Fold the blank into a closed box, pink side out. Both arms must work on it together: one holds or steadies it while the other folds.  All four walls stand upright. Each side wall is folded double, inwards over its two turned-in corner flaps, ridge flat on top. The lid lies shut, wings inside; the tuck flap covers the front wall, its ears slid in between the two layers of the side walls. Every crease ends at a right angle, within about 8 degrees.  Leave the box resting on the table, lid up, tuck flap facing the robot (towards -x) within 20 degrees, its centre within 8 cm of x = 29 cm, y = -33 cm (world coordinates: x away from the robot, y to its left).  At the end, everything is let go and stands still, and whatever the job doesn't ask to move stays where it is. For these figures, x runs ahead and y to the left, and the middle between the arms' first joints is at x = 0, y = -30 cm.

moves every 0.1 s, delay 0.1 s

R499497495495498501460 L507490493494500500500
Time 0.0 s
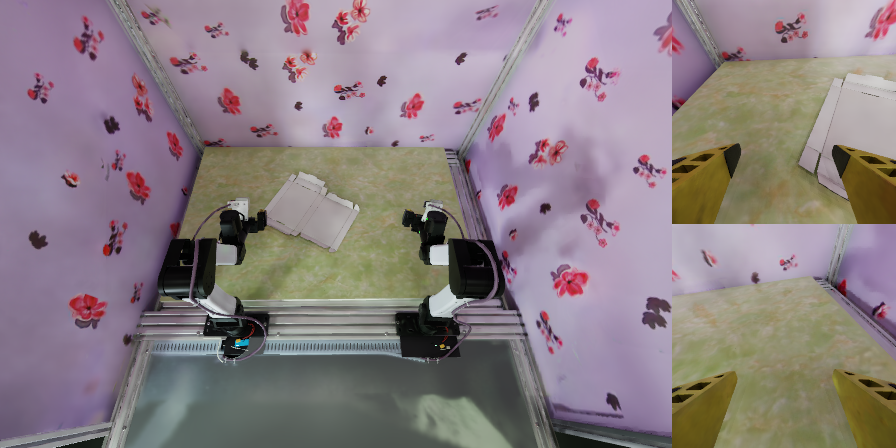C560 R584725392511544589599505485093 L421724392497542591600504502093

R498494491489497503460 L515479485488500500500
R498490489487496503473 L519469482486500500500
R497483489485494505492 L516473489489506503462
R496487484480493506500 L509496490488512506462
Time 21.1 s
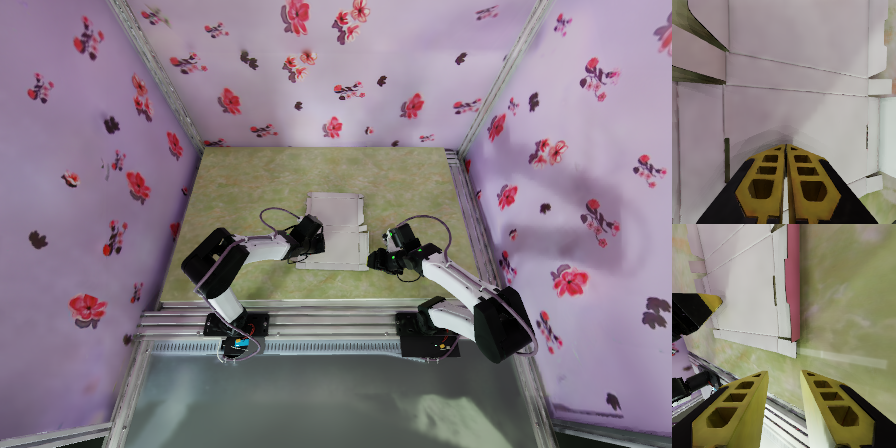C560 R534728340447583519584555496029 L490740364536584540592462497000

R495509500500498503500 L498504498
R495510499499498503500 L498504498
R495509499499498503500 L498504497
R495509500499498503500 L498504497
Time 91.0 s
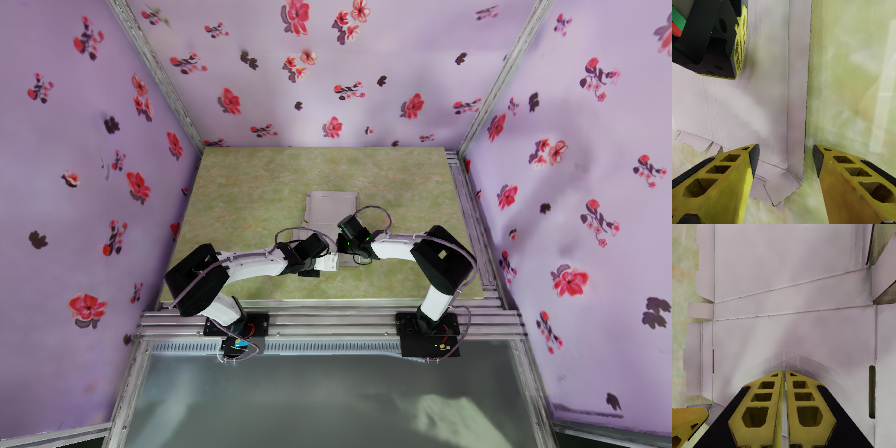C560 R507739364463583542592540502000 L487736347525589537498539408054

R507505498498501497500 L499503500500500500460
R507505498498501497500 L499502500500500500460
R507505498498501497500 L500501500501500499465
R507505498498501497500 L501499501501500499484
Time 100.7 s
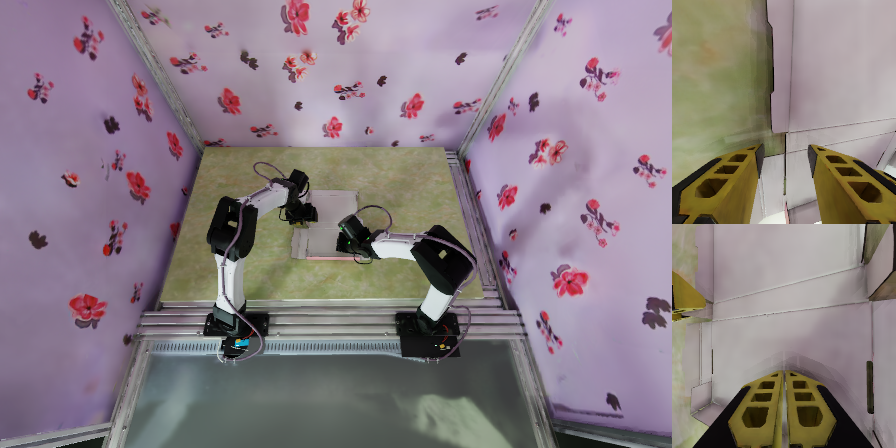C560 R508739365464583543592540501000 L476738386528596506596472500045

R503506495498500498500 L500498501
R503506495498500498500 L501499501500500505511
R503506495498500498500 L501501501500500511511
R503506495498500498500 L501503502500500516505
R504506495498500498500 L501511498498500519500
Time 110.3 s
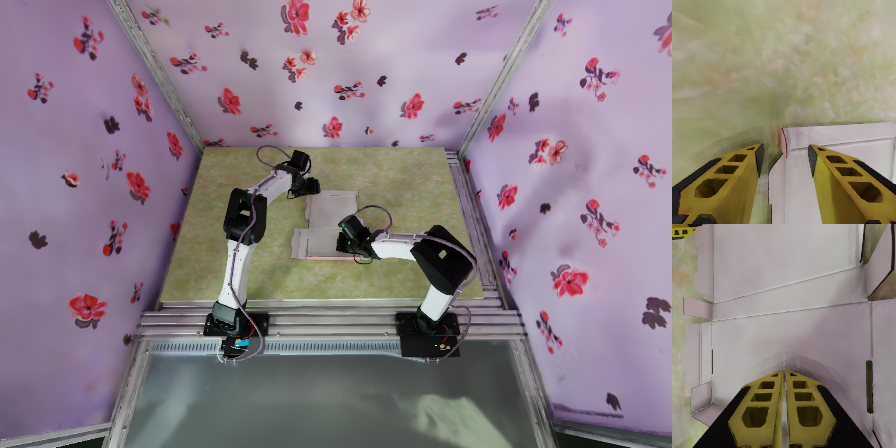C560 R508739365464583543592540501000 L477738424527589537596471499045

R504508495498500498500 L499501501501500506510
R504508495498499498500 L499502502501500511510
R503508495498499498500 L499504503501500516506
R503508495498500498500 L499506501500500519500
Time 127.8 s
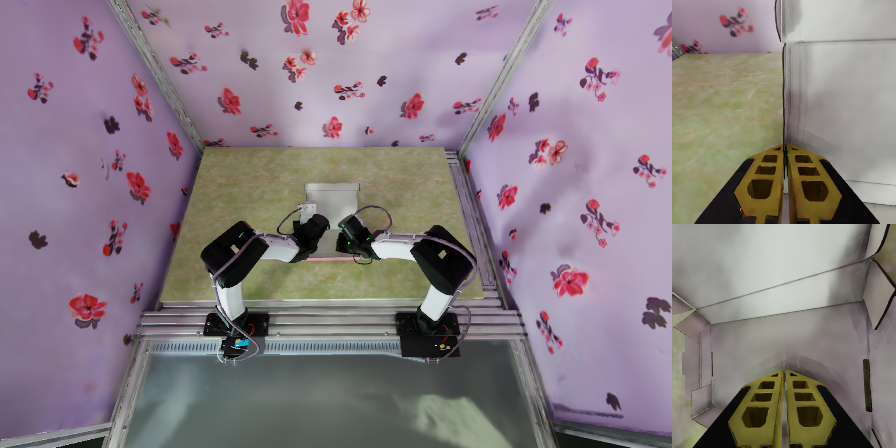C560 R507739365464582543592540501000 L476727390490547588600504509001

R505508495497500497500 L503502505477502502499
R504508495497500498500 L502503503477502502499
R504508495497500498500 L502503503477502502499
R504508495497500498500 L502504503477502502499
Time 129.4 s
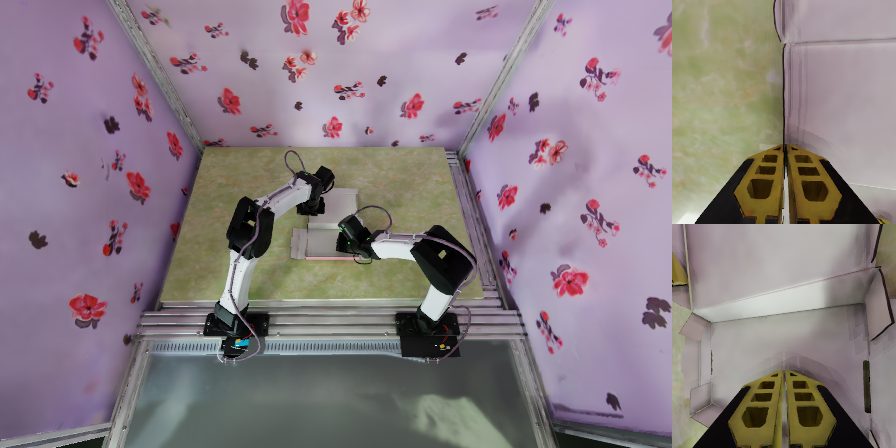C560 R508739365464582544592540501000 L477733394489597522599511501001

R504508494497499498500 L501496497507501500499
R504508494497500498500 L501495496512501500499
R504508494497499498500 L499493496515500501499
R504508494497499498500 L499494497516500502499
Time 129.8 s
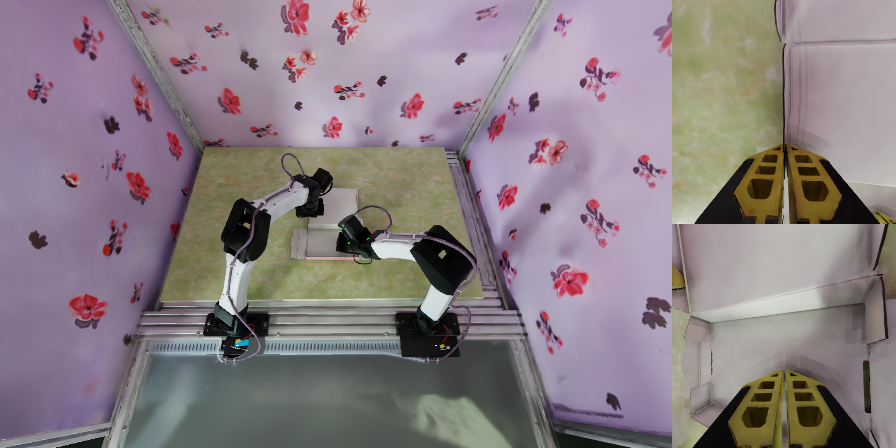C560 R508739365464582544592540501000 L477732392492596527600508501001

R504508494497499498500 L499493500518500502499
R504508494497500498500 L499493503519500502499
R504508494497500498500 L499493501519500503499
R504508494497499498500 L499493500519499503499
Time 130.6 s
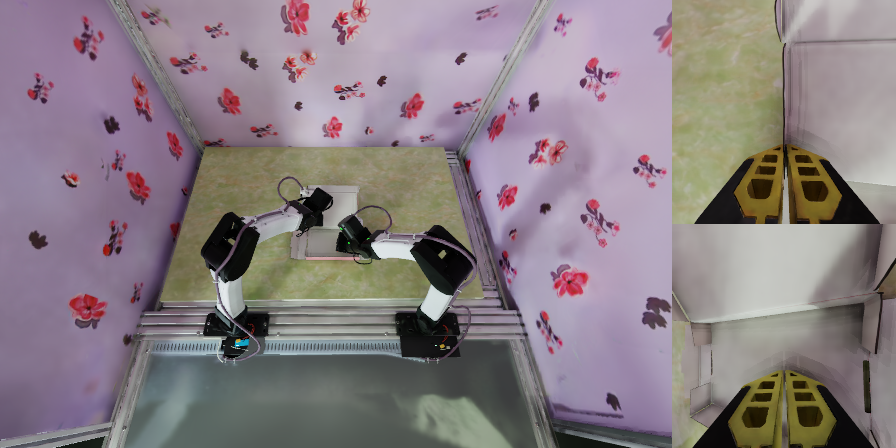C560 R508739365464582544592540501000 L477729389492582557600507504001

R504508494497500498500
R504508494497500498500
R504508494497499498500
R504508494497499498500
R504508494497499498500
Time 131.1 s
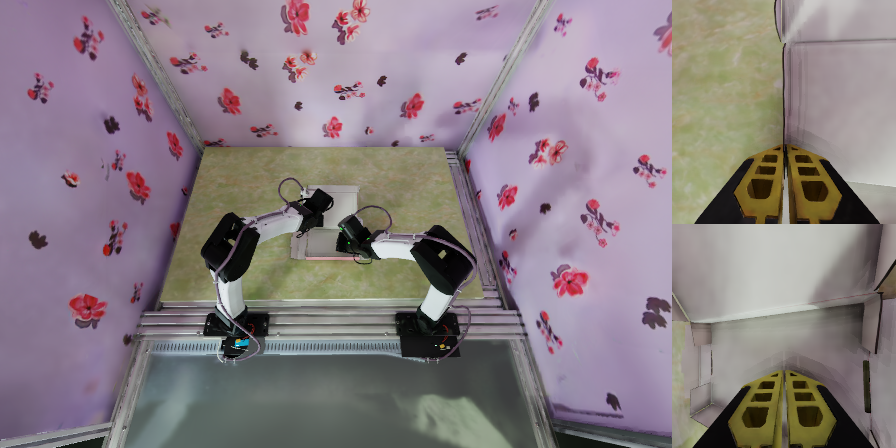C560 R508739365464582544592540501000 L477729389491581557600508504001

R504508494497500498500
R504508494497500498500
R504508494497499498500
R504508494497499498500
R504508494497499498500 L499500501499500501499
R504508494497500498500 L499501502496500501499
R504508494497500498500 L499502503494500501499
R504508494497500498500 L499502504493500501499
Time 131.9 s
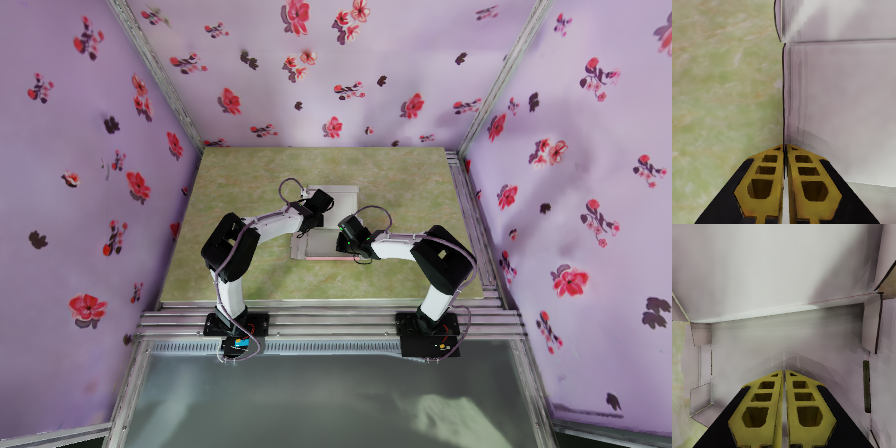C560 R508739365464582544592540501000 L477729389490581558600508505001

R504508494497499498500 L501502502493501501499
R504508494497499498500 L501502501495501500499
R504508494497499497500 L501502501495501499499
R504508494497500498500 L501502501496501499499
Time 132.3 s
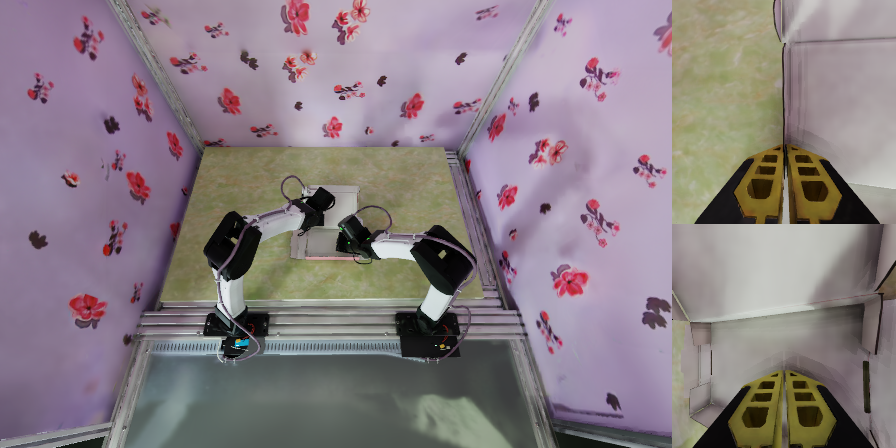C560 R508739365464582544592540501000 L477729389489582556599510505001

R504508494497500498500 L501502501496501499499
R504508494497499498500 L501502501497501499499
R504508494497499497500
R504508494497499497500
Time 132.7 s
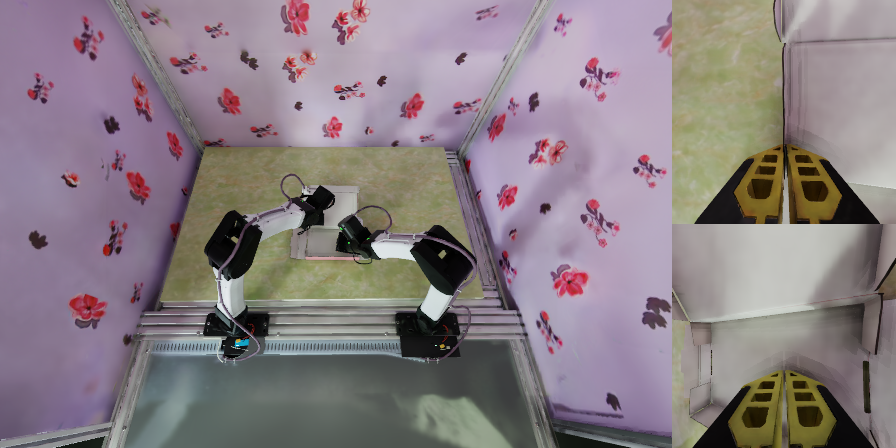C560 R508739365464582544592540501000 L477729390489584553599510504001

R504508494497500498500
R504508494497499498500
R504508494497499498500
R504508494497500498500 L502501501
R504508494497500498500 L503502502
R504508494497499498500 L503502502500501500540
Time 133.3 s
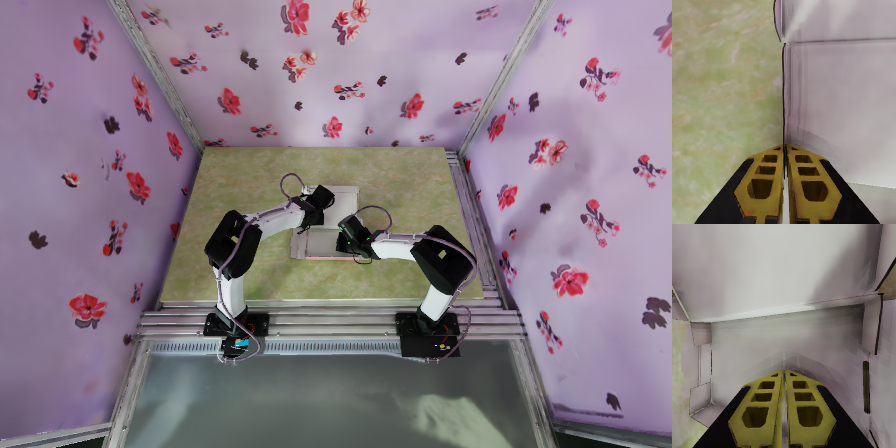C560 R508739365464582544592540501000 L477729390490584553599510504001

R504508494497499498500 L503501501500500499540
R504508494497499498500 L503501502501498498539
R504508494497499498500 L505499504503496495515
R504508494497499498500 L506499506503496494508
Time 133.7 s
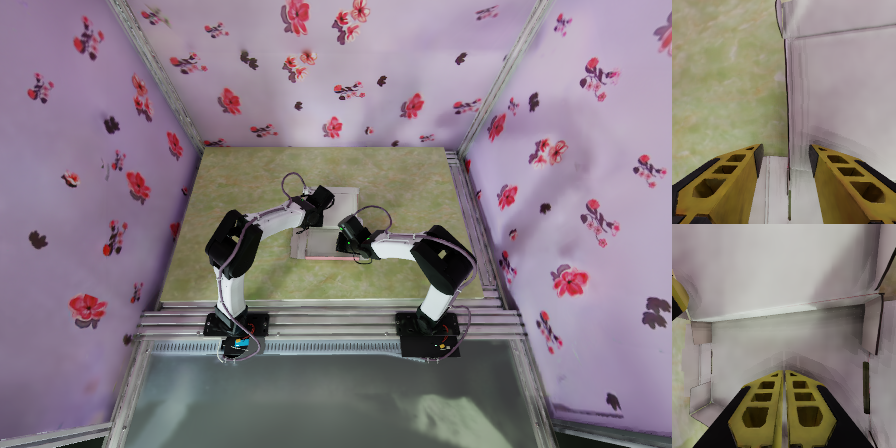C560 R508739365464582544592540501000 L476730388488586550599515499050

R504508494497499498500 L507498506504495494500
R504508494497499498500 L507498506504495494500
R504508494497500498500 L507498506504496494500
R504508494497499498500 L507493503504497495500
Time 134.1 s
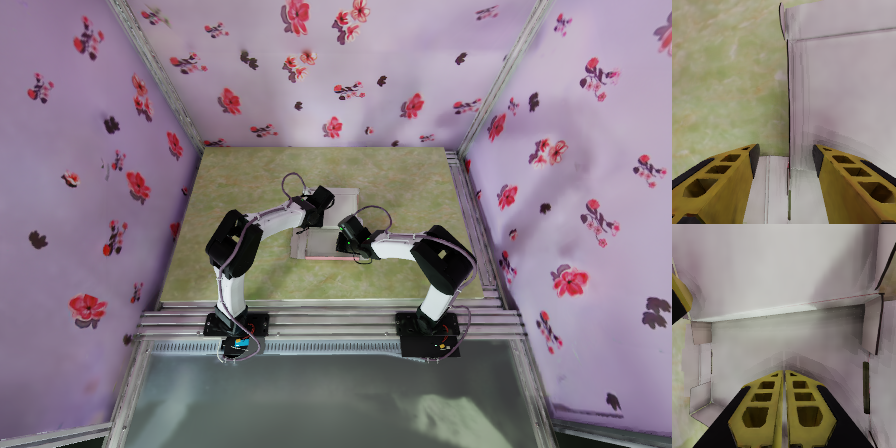C560 R508739365464582544592540501000 L476730388488586550599514500054

R504508494497499498500 L506488499503498496500
R504508494497499498500 L506480492502499497500
R504508494497499498500 L505471486
R504508494497500498500 L506457477
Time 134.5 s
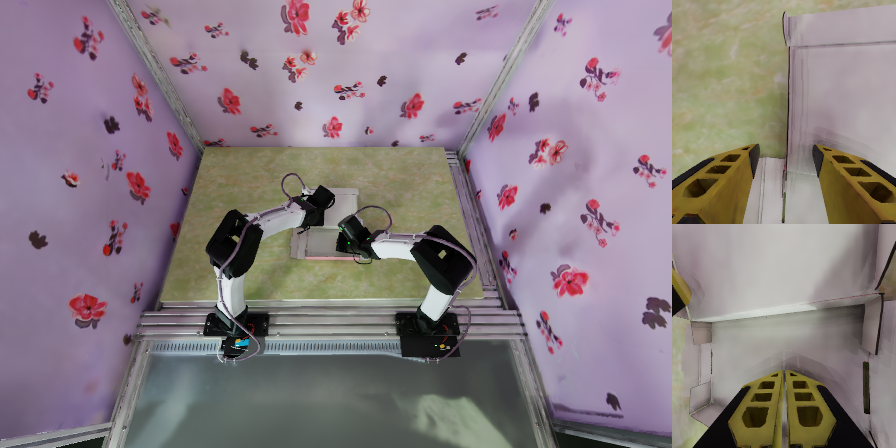C560 R508739365464582544592540501000 L477730389488585551599512503054

R504508494497499498500 L505445470
R504508494497499498500 L501450476
R504508494497499498500 L496464482
R504508494497499498500 L484485480498499497517
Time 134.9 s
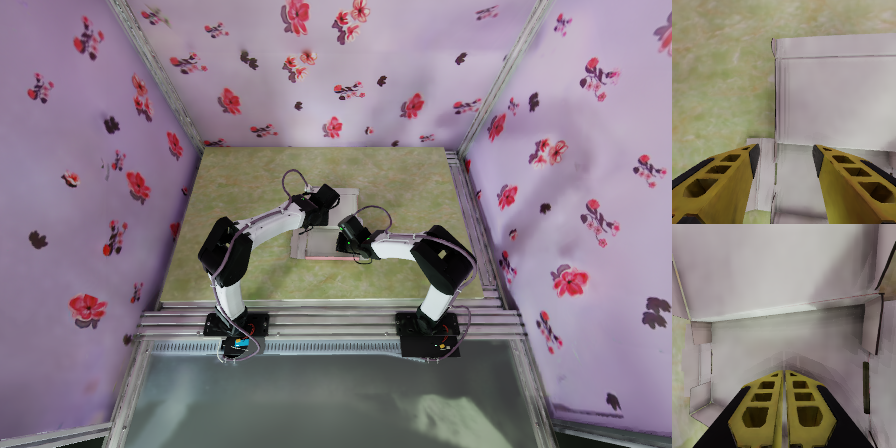C560 R508739365464582544592540501000 L482718383493585553600507502054

R504508494497499498500 L476498474496500491517
R504508494497500498500 L473501467496501485509
R504508494497499498500 L476500470497502480500
R504508494497499498500 L484499475499503476500
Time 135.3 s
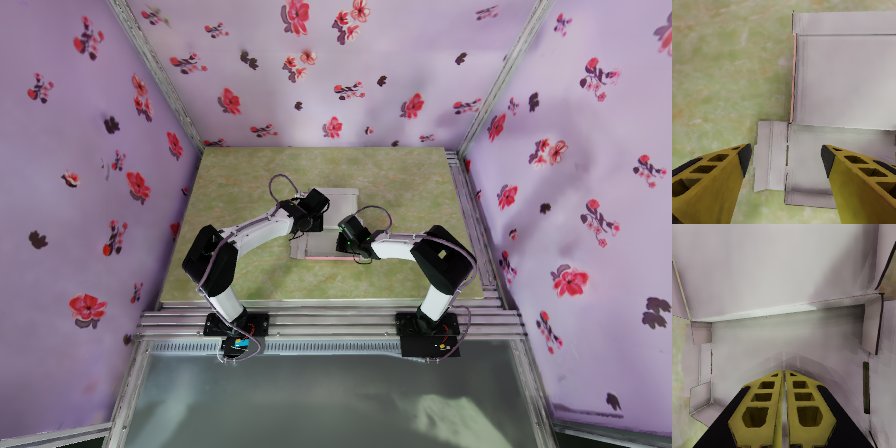C560 R508739365464582544592540501000 L474719375497588548600501503071

R504508494497499498500 L490501477499505475500
R504508494497499498500 L491502476499506475500
R504508494497499498500 L493501477500508475500
R504508494497500498500 L500497484502508481500
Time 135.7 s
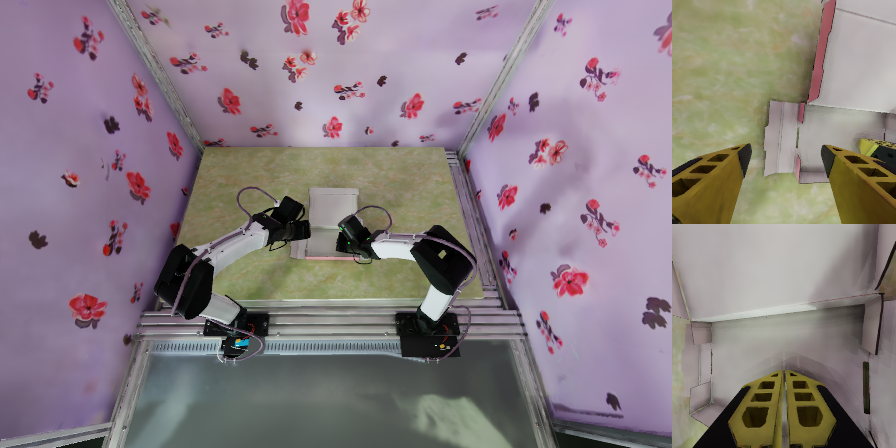C560 R508739365464582544592540501000 L466722367515588544598481506071

R504508494497499498500 L507502491503508487500
R504508494497499498500 L512507498504507492500
R504508494497499498500 L509513498503506495500
R504508494497499498500 L507510498503505496500
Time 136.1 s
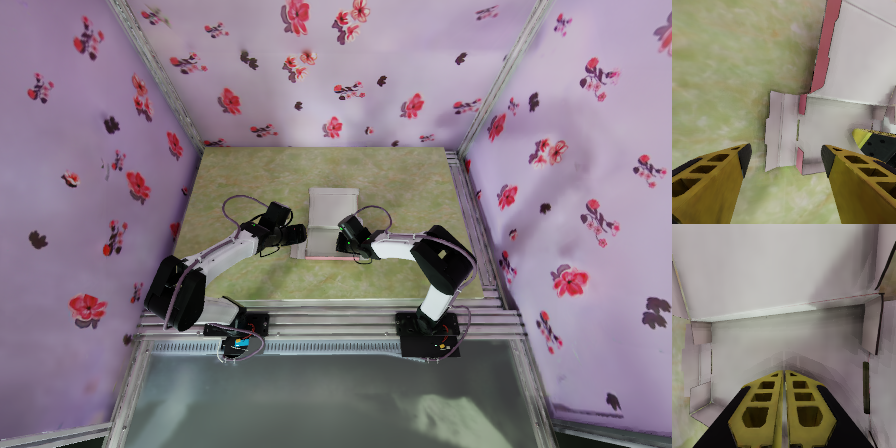C560 R508739365464582544592540501000 L465725365525586544595470505071

R504508494497499498500 L506510499503505497500
R504508494497499498500 L505510498502505498500
R504508494497499498500 L504511498502504498500
R504508494497499498500 L504511497501504499500
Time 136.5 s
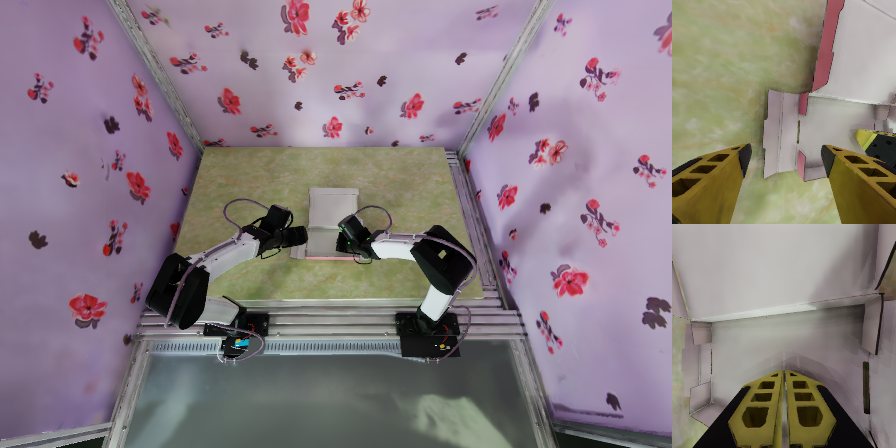C560 R508739365464582544592540501000 L466728365527585545595468504071

R504508494497499498500 L503511497502504499500
R504508494497499498500 L503511497502504499500
R504508494497499498500 L503510497502504499500
R504508494497499498500 L503507497501504499500
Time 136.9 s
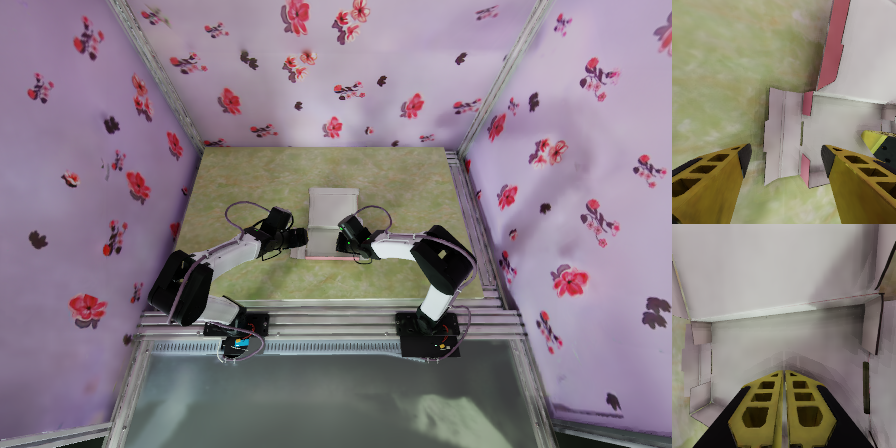C560 R508739365464582544592540501000 L466731365527585545595468503071

R504508494497499498500 L503504497502504499500
R504508494497499498500 L503502497502504499500
R504508494497499498500 L502503496501504499500
R504508494497499498500 L502503496501504499500
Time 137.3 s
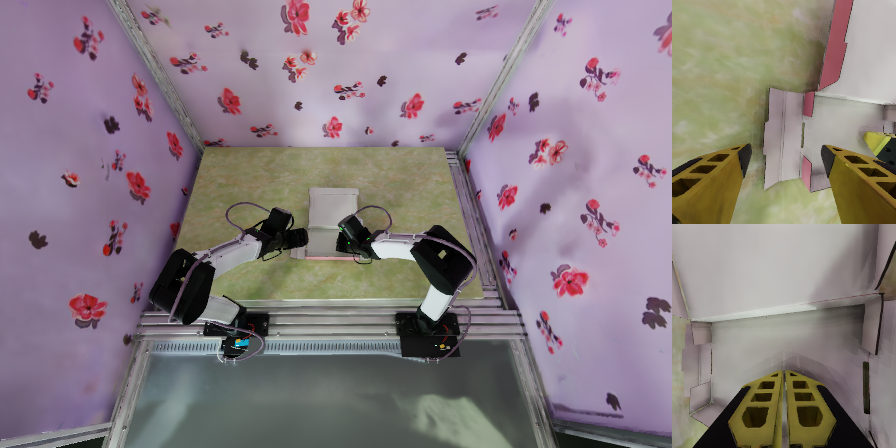C560 R508739365464582544592540501000 L466731365527585545595468503071

R504508494497499498500 L502503495501504499500
R504508494497499498500 L502502496501504499500
R504508494497499498500 L502499498
R504508494497500498500 L502496500
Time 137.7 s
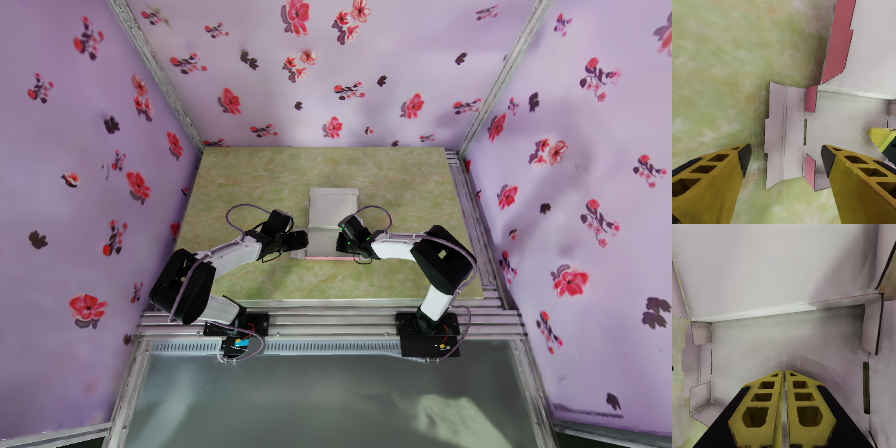C560 R508739365464582544592540501000 L466733364529585544595468501071

R504508494497499498500 L501496501
R504508494497499498500 L500497500
R504508494497499498500 L500497500
R504508494497499498500 L500497500
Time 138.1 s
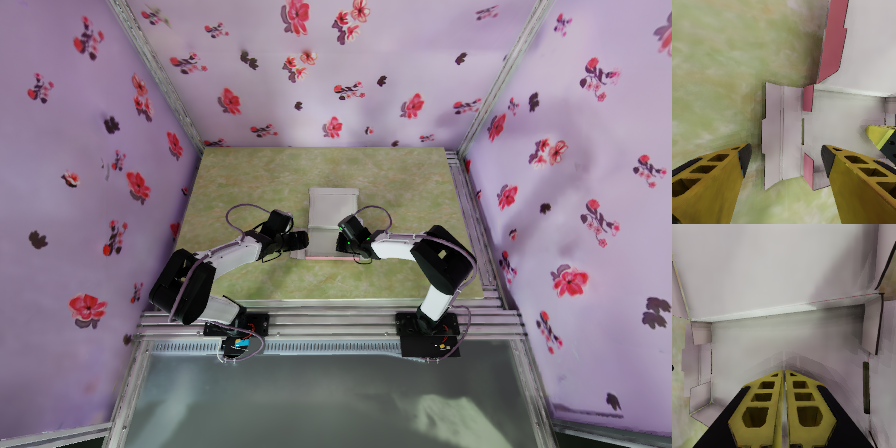C560 R508739365464582544592540501000 L467733364530585544594467499071

R504508494497499498500 L500498500
R504508494497499498500
R504508494497499498500
R504508494497499498500
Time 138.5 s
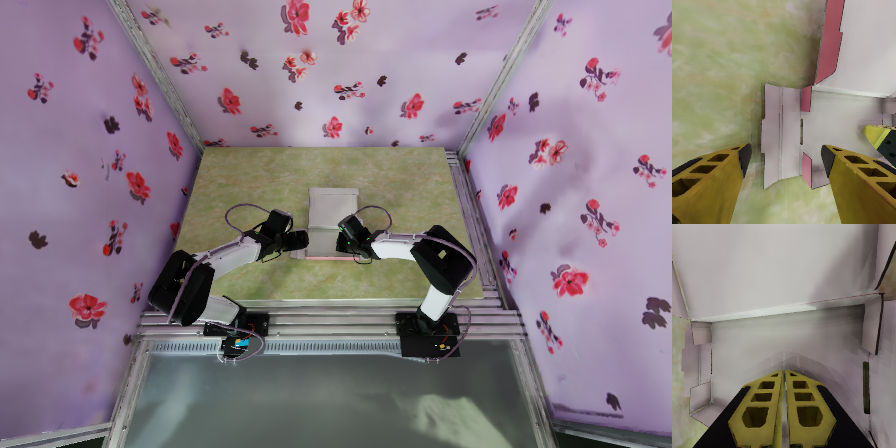C560 R508739365464582544592540501000 L467732364530584545594467499071

R504508494497499498500 L500504501
R504508494497499498500 L501507502
R504508494497499498500 L501510502
R504508494497499498500 L502512503
R504508494497499498500 L502515503
R504508494497499498500 L502516503
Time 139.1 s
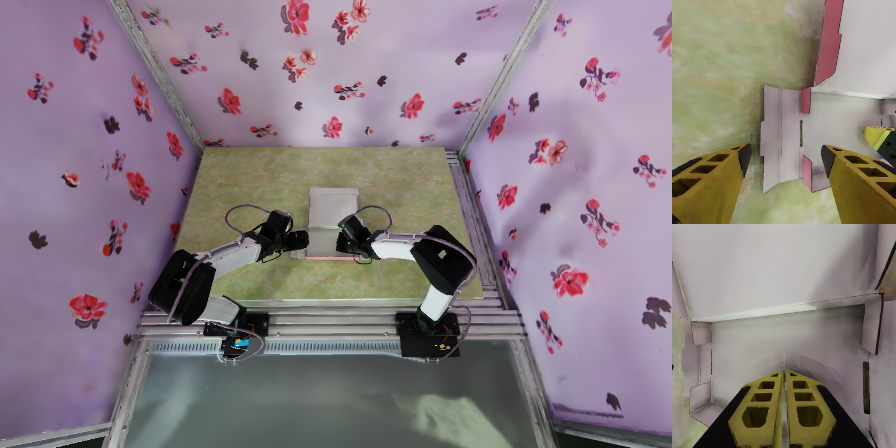C560 R508739365464582544592540501000 L467733365531583546594466498071

R504508494497499498500 L501515502
R504508494497499498500 L500512502
R504508494497499498500 L500509501
R504508494497499498500 L500508501
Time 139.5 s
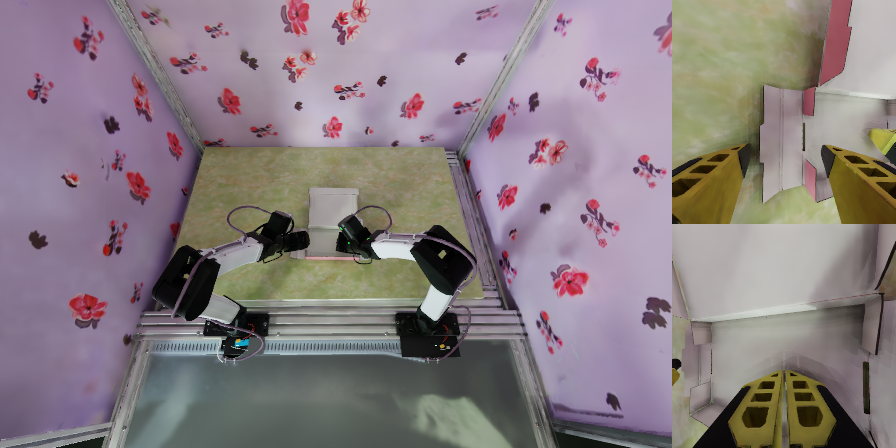C560 R508739365464582544592540501000 L467735365531583546594466498071

R504508494497499498500 L499508500
R504508494497499498500 L499509500
R504508494497500498500 L499507499
R504508494497499498500 L499504500
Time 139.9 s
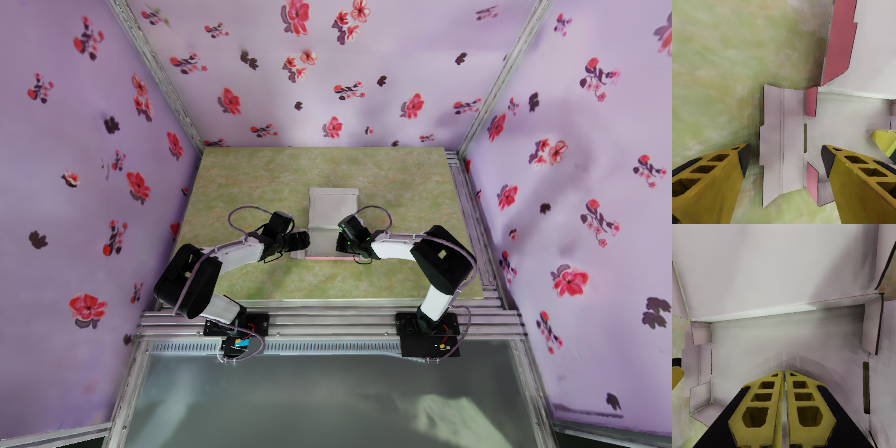C560 R508739365464582544592540501000 L467736365531584545594466499071

R504508494497499498500
R504508494497499498500 L500501500500500500460
R504508494497499498500 L499501500500500500460
R504508494497499498500 L499500500500500500460
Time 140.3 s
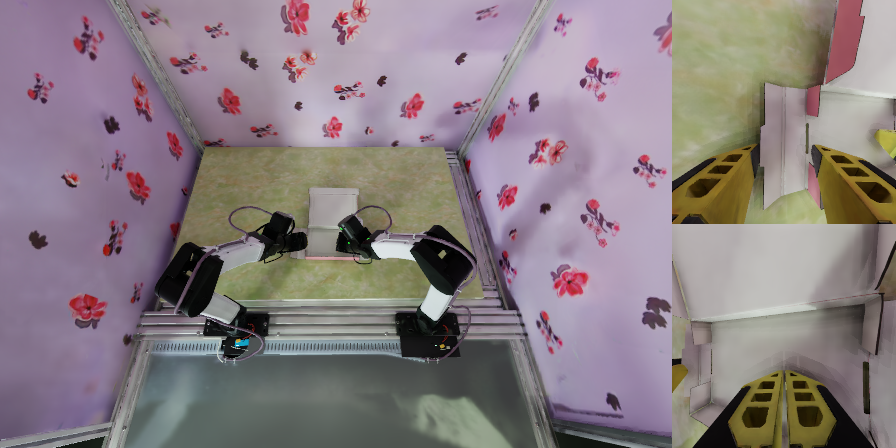C560 R508739365464582544592540501000 L467737365530584545594467499042

R504508494497499498500 L500500500499500500467
R504508494497499498500 L500500500499500500477
R504508494497499498500
R504508493497499498500 L503500499
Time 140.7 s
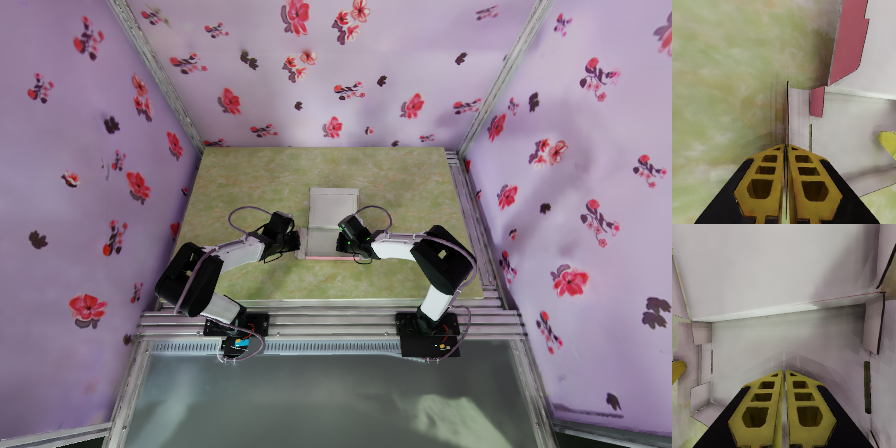C560 R508739366464582544592540501000 L467737366529584545595467500001

R504508493497499498500 L502500499
R504508493497499498500 L502500499
R504508493497499498500 L502500499
R504508493497499498500 L502500499
R504508493497499498500 L502500499
R504508493497499498500 L502500499
R504508493497499498500 L502500499
R504508493497499498500 L502500499
R504508493497499498500 L502500499
R504508493497499498500 L502500499
R504508493497499498500 L503496499
R504508493497499498500 L503493499
R504508493497499498500 L504489499
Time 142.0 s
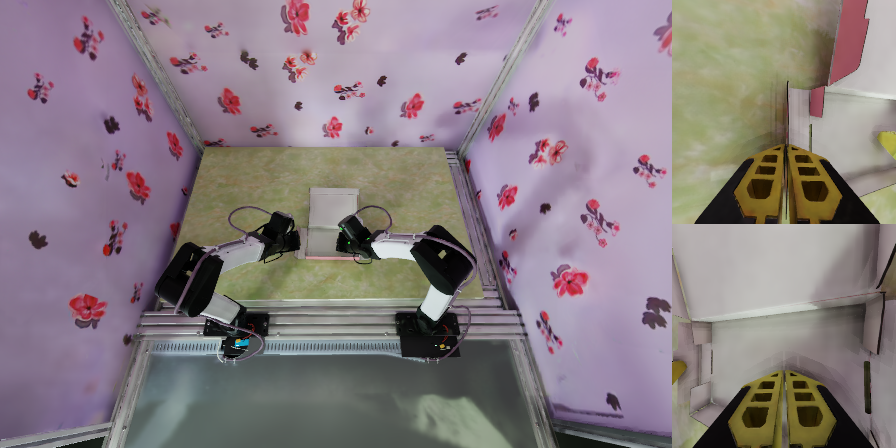C560 R508739366464582544592540501000 L467737366529584545595467500001

R504508494497499498500 L505485499
R504508493497499498500 L506483499
R504508493497499498500 L507481499
R504508493497499498500 L509480499
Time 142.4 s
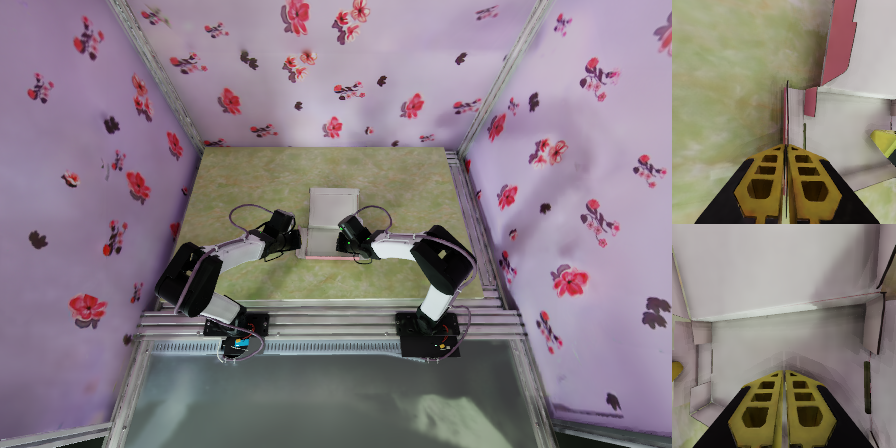C560 R508739366464582544592540501000 L468735366530585544594467499001

R504508493497499498500 L511480499
R504508493497499498500 L513482499
R504508493497499498500 L513484499
R504508493497499498500 L511487499
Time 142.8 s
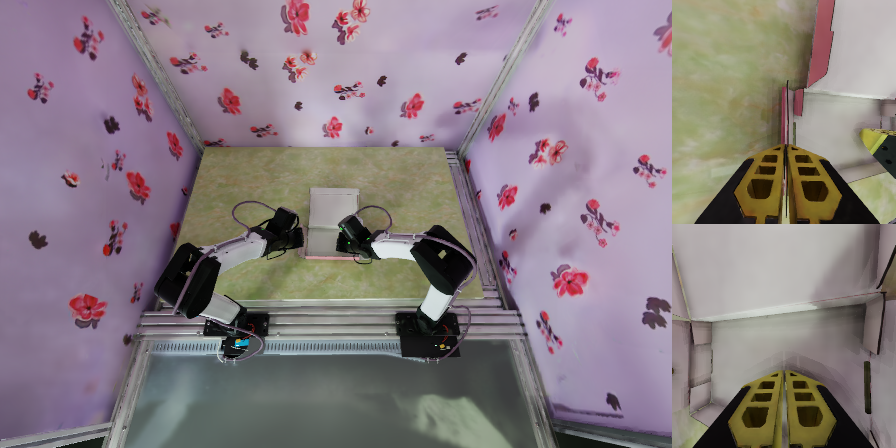C560 R508739366464582544592540501000 L471732366530585543594467499001

R504508493497499498500 L508491499
R504508493497499498500 L506494499
R504508493497499498500 L506496500501499503499
R504508493497499498500 L502498500501499504499
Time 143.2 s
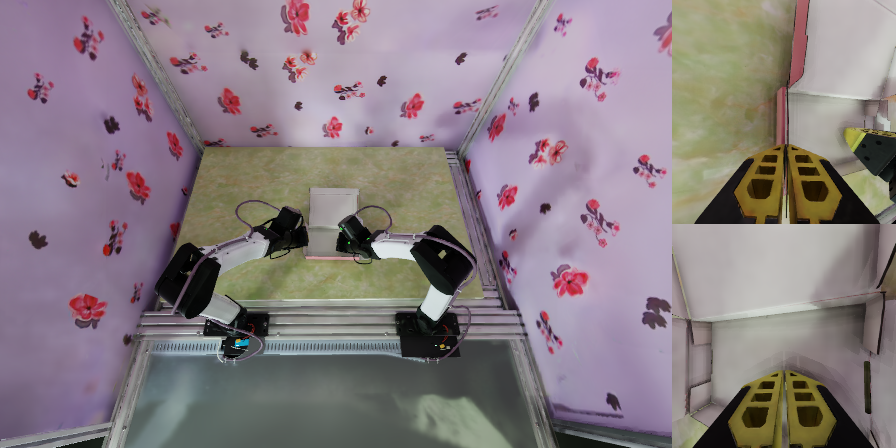C560 R508739366464582544592540501000 L475730366533584544593464499001

R504508493497499498500 L499498500501500504499
R504508493497499498500 L498497500501500503499
R504508493497499498500 L498497500501500503539
R504508494497499498500 L498497500501499503539
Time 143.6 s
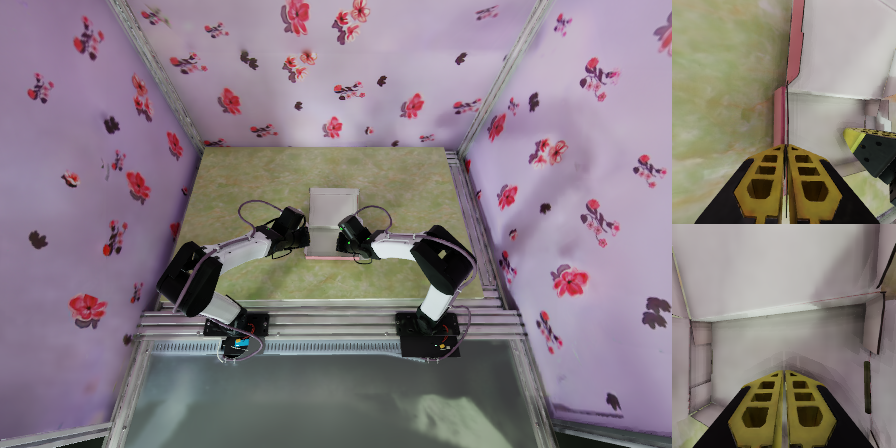C560 R508739366464582544592540501000 L476730365532584543594465499008

R504508493497499498500 L497497500501499503524
R504508493497499498500 L496497502502499502500
R504508493497499498500 L495497502
R504508493497499498500 L496497502
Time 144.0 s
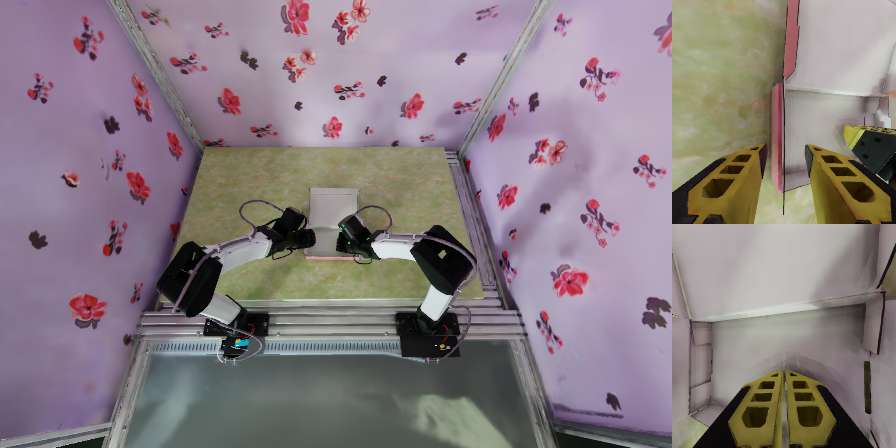C560 R508739366464582544592540501000 L477730365532585543594465498039

R504508493497499498500 L496497502
R504508493497499498500 L496497502
R504508494497499498500 L497497502
R504508493497499498500 L498497501
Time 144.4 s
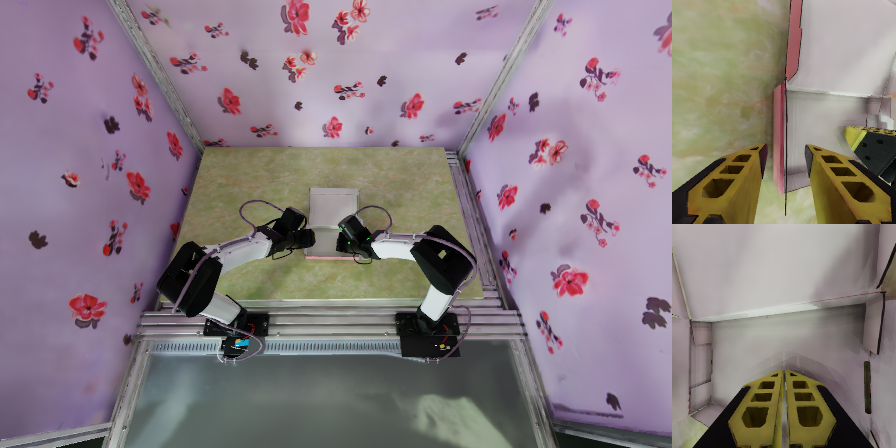C560 R508739366464582544592540501000 L476730365531585543594466499039

R504508493497499498500 L499497500
R504508493497499498500 L500498500
R504508493497499498500
R504508493497499498500
